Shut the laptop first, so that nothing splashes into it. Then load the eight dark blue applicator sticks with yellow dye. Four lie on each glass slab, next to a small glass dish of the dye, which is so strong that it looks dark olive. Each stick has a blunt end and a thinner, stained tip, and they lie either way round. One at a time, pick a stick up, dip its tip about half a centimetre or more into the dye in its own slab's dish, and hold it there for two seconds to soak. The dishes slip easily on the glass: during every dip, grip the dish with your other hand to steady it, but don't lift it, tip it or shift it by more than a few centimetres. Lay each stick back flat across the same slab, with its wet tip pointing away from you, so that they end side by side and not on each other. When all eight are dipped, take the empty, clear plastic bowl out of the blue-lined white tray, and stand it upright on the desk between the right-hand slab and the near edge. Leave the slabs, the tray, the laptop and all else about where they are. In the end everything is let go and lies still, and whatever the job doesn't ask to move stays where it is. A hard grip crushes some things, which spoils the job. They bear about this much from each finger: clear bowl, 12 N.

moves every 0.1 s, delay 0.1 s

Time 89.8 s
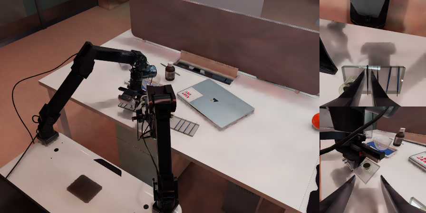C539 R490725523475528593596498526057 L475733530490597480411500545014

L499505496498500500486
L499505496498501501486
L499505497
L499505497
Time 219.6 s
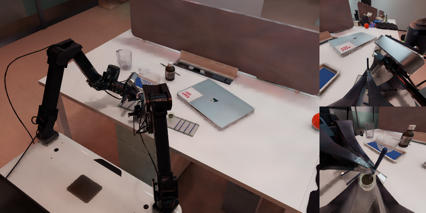C539 R485730535475528593596498527034 L489717532593526476475501403003

hold
hold
hold
hold
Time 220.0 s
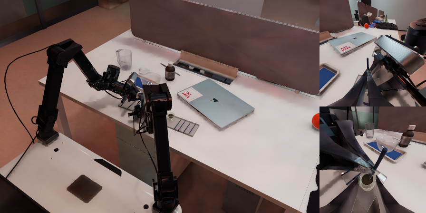C539 R485730535475528593596498527034 L489717532593526476475501403003

hold
hold
hold
hold
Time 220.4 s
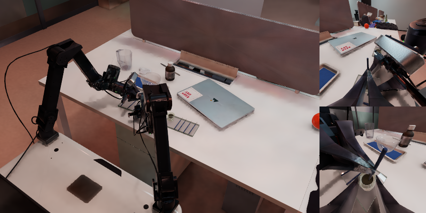C539 R485730535475528593596498527034 L489717532593526476475501403003

hold
hold
hold
hold
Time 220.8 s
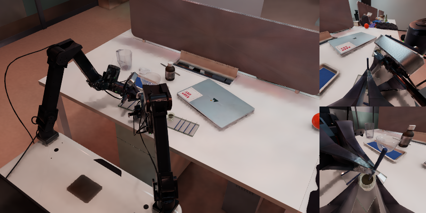C539 R485730535475528593596498527034 L489717532593526476475501403003

hold
L500487500
L500474500501501500498
L498477501507507502498
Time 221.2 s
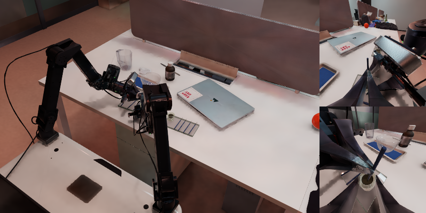C539 R485730535475528593596498527034 L489715532593527476475500403003

L494489502512512504498
L490502501514515507498
L490504500515516507498
L490505499515517506498
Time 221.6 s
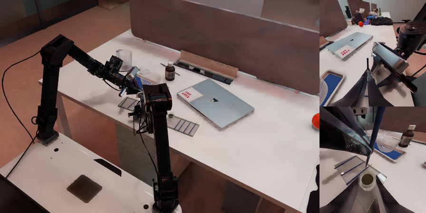C539 R485730535475528593596498527034 L487711533587536467461511409003

L489507498514517507498
L487507498516518508498
L486507500518520508498
L483510502523524511498
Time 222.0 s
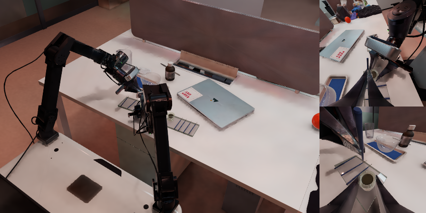C539 R485730535475528593596498527034 L485712534576550458441524423002

L480512503526528513498
L477514503529532515498
L475517502531536516498
L474519504533538517498
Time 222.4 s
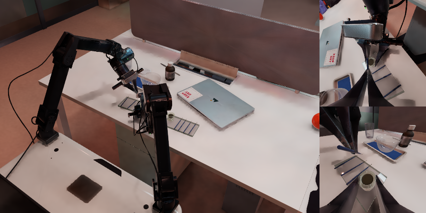C539 R485730535475528593596498527034 L479715537551575457415533458002

L473519507535539518498
L473519509536539518498
L474519510536539518498
L479521510529531514498
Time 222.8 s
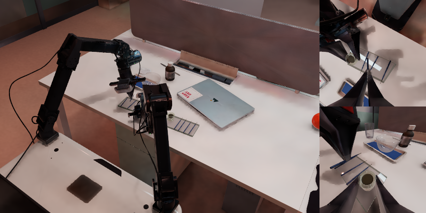C539 R485730535475528593596498527034 L471723538515597479403519517002

L486523510522524510498
L492520508512513505498
L496515506506505502498
L498507504503501501498
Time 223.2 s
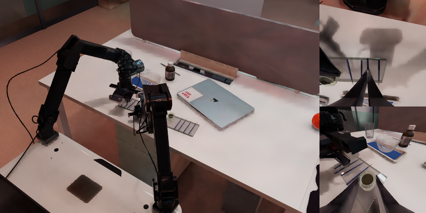C539 R485730535475528593596498527034 L467732540502600499411502545003

L498503502
L497502502501500502514
L497501502501500502512
L496501502501500502508
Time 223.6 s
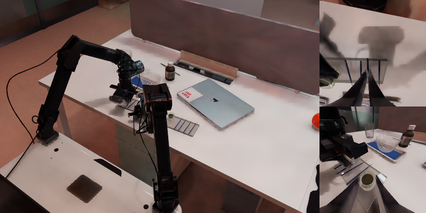C539 R485730535475528593596498527034 L467733540503600500411503545009

L495501502
L496501501
L496501501
L496489501
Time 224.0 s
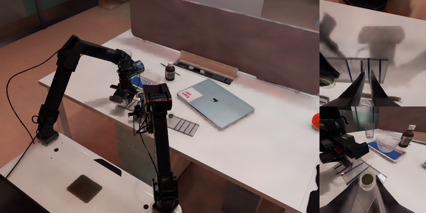C539 R485730535475528593596498527034 L468733540503600501411502545013

L496476501
L491482505500496499500
L485493509500493498500
L490500507499494498500
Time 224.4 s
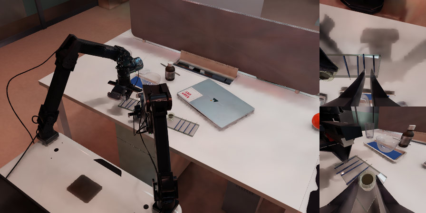C539 R485730535475528593596498527034 L464729542499600502410498543013

L500498502499498497500
L506495498500500497500
L506495497499500497500
L505495497499500497500
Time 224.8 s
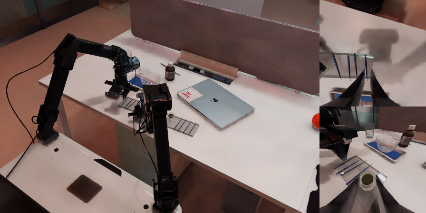C539 R485730535475528593596498527034 L461730544498600502408498539013

L504495498499500497500
L504496498
L503498499
L502499500
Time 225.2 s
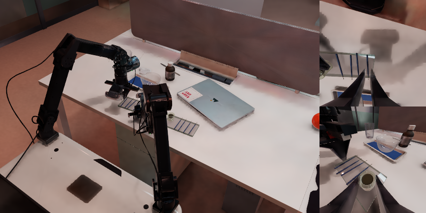C539 R485730535475528593596498527034 L461729544500600501408499539013

L502499500
hold
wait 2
L501506500
L501512500
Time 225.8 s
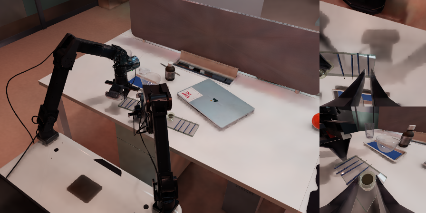C539 R485730535475528593596498527034 L462729544501600501408500539013

L500517500
L499519499
L499513499
L499507499
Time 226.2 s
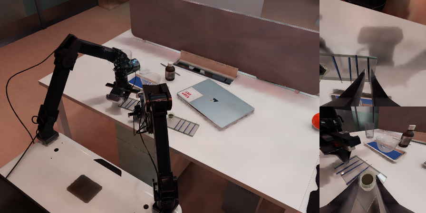C539 R485730535475528593596498527034 L462733544501600502408501539014

L498506499500500501487
L499506499500500501487
L498505499
L497505499
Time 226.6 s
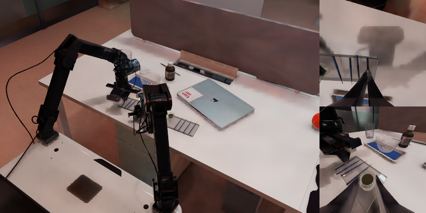C539 R485730535475527593596498527034 L463733544502600502408501540002

L497505499
L497505499
L497505500
L497504500
L497492499
L497480499
L504469496489489496498
L512463493480479490498
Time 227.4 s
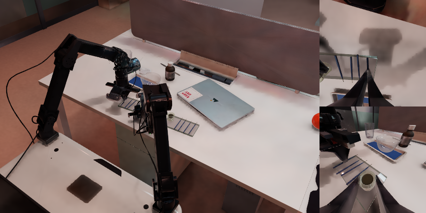C539 R485730535475528593596498527034 L463730543502600500408502538002

L518466489470469486498
L520472485465466485498
L523474483463464484498
L525474484464463483498
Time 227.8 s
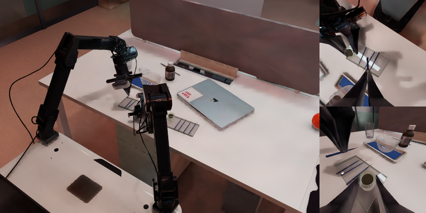C539 R485730535475528593596498527034 L470718541525592471403525496002

L526477487465464483498
L527479489467466483498
L526481492472470484498
L524483494475473485498
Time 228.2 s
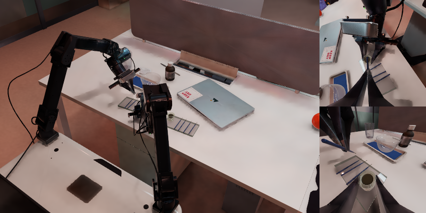C539 R485730535475528593596498527034 L477714537558568455423528443002

L520485497479477486498
L518486499482480487498
L516486500485483489498
L515486500486485490498
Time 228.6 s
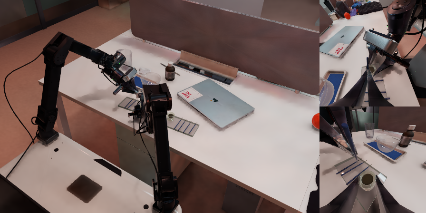C539 R485730535475528593596498527034 L482713534578548461448518417002

L514486500487486490498
L513487499487487490498
L513487499488487490498
L513487501489487490498
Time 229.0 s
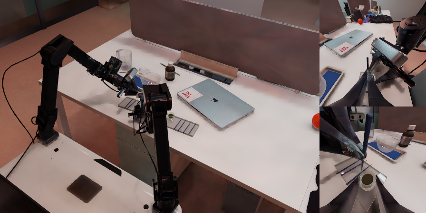C539 R485730535475528593596498527034 L486713533589535469465506406002

L509488504494491493498
L505489505499495496498
L502493504501498498498
L502495502
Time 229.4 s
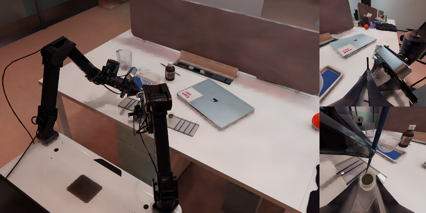C539 R485730535475528593596498527034 L488711533593527475475499403002

L502494502502500498498
L502494502
L501495502
L501495502
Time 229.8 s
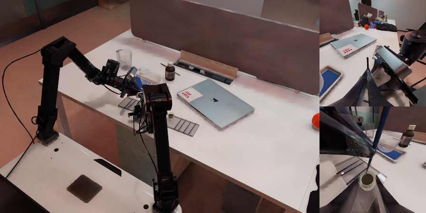C539 R485730535475528593596498527034 L488711533593527476475500403002

L501497501
L500498501
hold
hold
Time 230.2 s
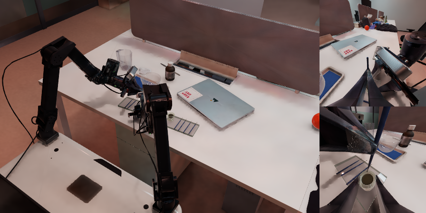C539 R485730535475528593596498527034 L489710533593526476475501403003

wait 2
L500507497
L500514495
L500517496
L500516497
L500513499
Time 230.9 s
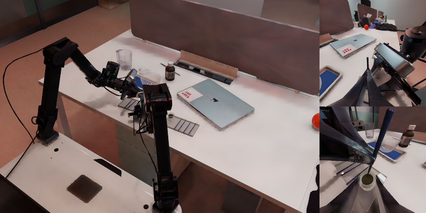C539 R485730535475528593596498527034 L489713532593526476474501403003

L500514499
L500510500
L500506500
L500504499
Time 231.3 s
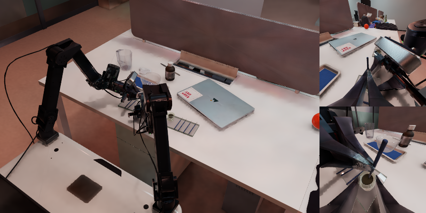C539 R485730535475528593596498527034 L489716532593526476474502403003

L500504500
L500504499
L499503499
L500502499
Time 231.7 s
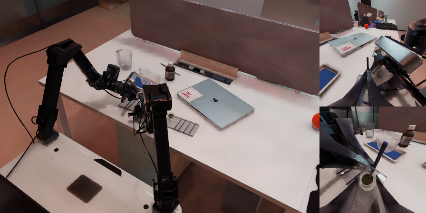C539 R485730535475528593596498527034 L489717532593526476475501403003

hold
hold
hold
hold
hold
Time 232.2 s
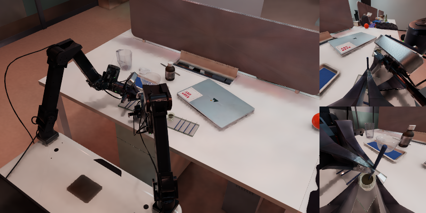C539 R485730535475528593596498527034 L489717532593526476475501403003

hold
hold
hold
hold
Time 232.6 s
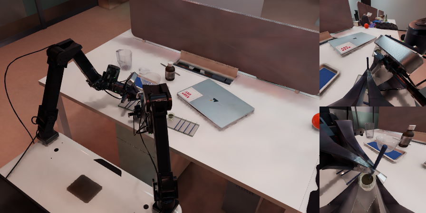C539 R485730535475528593596498527034 L489717532593526476475501403003

hold
hold
hold
hold
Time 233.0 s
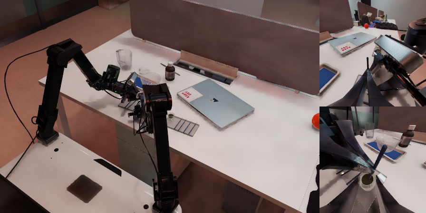C539 R485730535475528593596498527034 L489717532593526476475501403003

hold
hold
hold
hold
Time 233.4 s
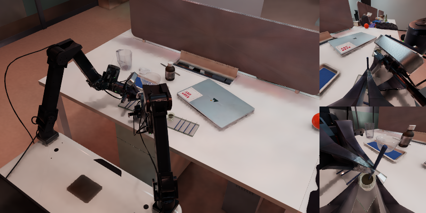C539 R485730535475528593596498527034 L489717532593526476475501403003

hold
hold
hold
hold
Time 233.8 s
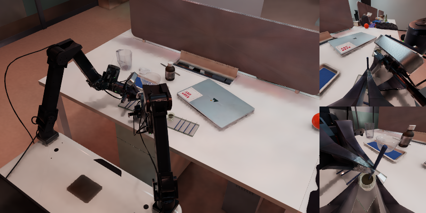C539 R485730535475528593596498527034 L489717532593526476475501403003

hold
L499487501
L499474501
L496477502506506502498
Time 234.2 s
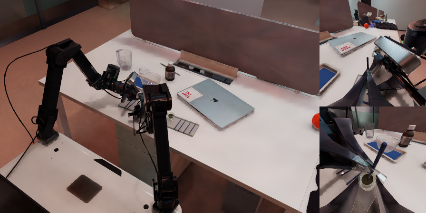C539 R485730535475528593596498527034 L489715532593527476475501403003

L492490503512512505498
L488503500513516507498
L487505498513517507498
R500500500500500500522 L487505498514518506498
